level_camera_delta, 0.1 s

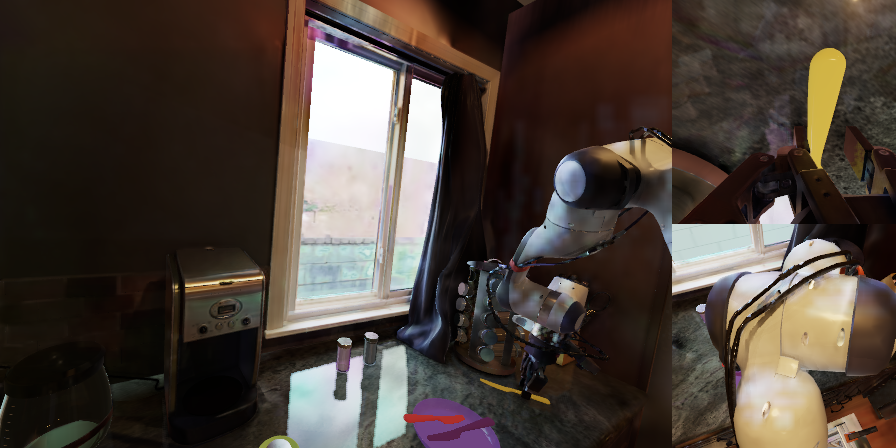R 594 513 728, -18 98 5, -41 -2 -91, 34. Camera 528, 1 10 100, 100 -8 0

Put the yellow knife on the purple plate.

R505505502501500498501
